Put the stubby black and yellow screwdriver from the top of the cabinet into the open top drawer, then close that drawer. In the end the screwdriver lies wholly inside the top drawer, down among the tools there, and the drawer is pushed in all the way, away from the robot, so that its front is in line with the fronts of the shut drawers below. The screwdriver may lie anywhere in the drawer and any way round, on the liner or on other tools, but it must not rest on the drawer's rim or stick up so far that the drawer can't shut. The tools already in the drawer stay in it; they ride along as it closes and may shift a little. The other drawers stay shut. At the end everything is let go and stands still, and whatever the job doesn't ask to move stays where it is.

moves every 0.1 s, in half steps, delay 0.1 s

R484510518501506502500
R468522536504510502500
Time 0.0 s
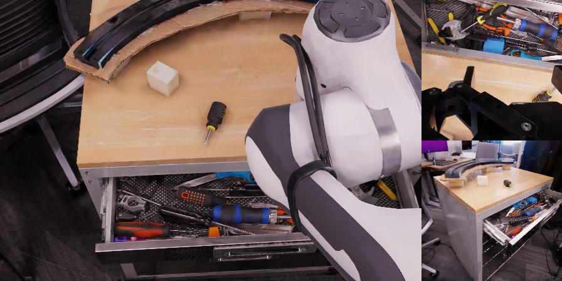C557 R538674355508598518402512482084e556579231

R440540566508520504500
R421554590509526505500
R408562608509532505500
R406566622509534505500
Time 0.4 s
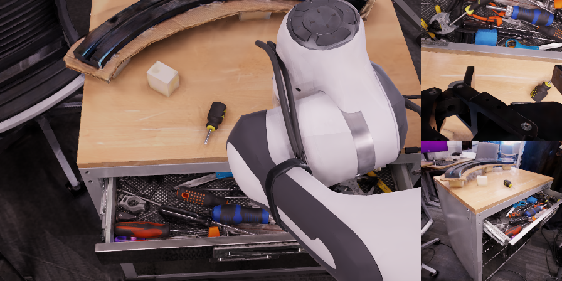C557 R530679361507597522401510491084e554578238

R405568631509536505500
R406570635511536507500
R406572635511534507500
R406574635511532507500
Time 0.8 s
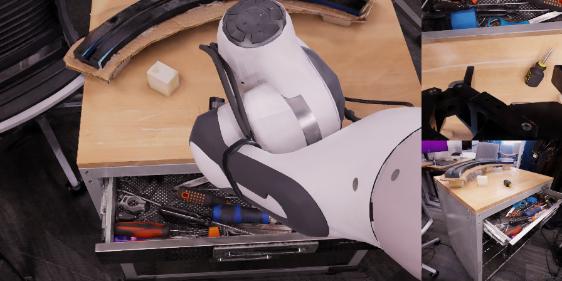C557 R516689376509596526401507508084e550579259

R417580629511532507500
R423586624511534507500
R445582601511532507500
R463576581511530507500
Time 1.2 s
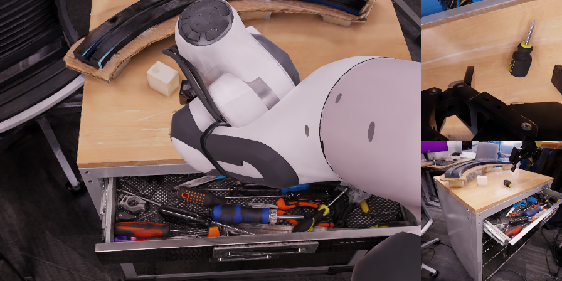C557 R504700392510595529403503524084e547585279

R481548556508520504500
R493522539506512501500
R497502528504506499500
R499490521506504498500
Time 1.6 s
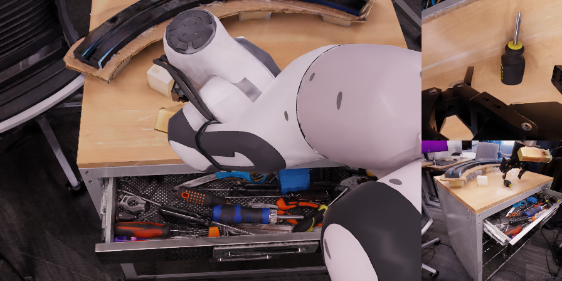C557 R501709398511595530406500533084e545590289

R500490516506502498500
R500494513
R502496509
R501498507
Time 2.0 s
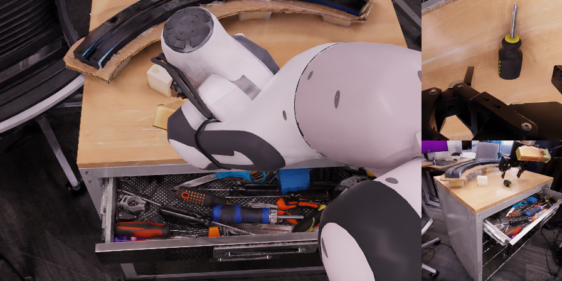C557 R501708400511594532406500534084e544590289

hold
hold
hold
hold
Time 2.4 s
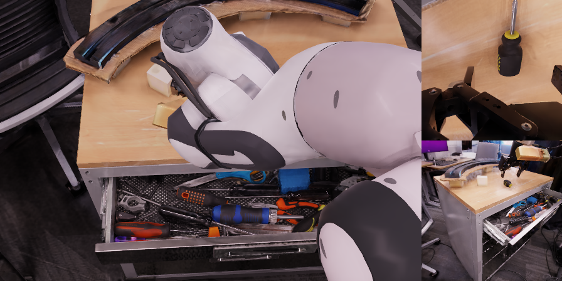C557 R501708400512594532406500534084e544590290

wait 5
R501514504500498500500
R502530509500496500500
R503544516500492500500
R502552519498492501500
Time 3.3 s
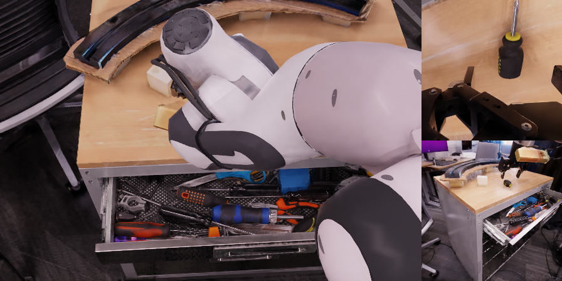C557 R501710401512594532406500533084e544591291

R501550520498492501500
R501542520498492501500
R500526516501492502460
R500514513501494502460
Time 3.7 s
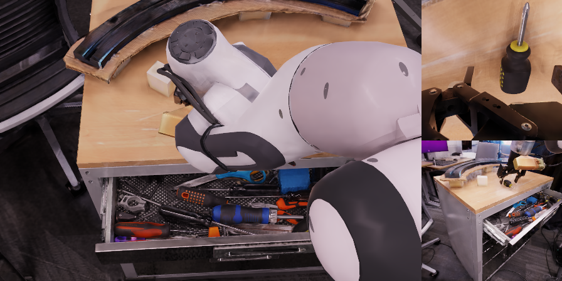C557 R502717403511594532405500531083e544594295

R499504508500494500460
R499498506500496500460
R501496504500496500460
R501498502500496500460
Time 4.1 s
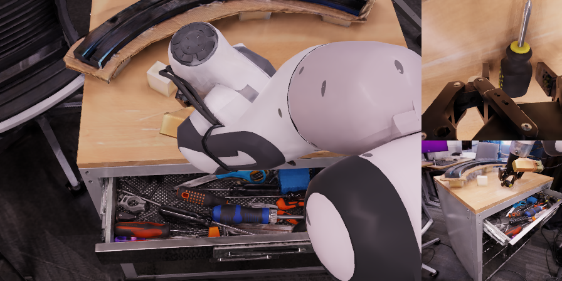C557 R502719404510594532405500531049e544595297

R500498500500496500460
R502502499499496498466
R500502497500496500470
R500502497500498500470
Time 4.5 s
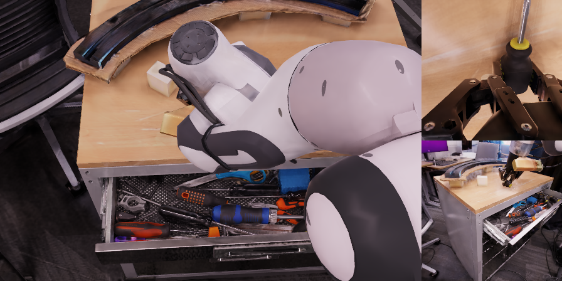C557 R502718404510594533404500529030e544595297

R499472493500498500470
R498444491
R487416474
R476396458
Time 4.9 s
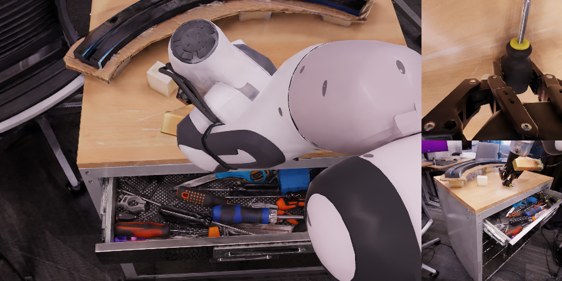C557 R501716405509594533404500527030e544595296

R481412454
R492440455
R505468462496504498490
R512488470494504499490
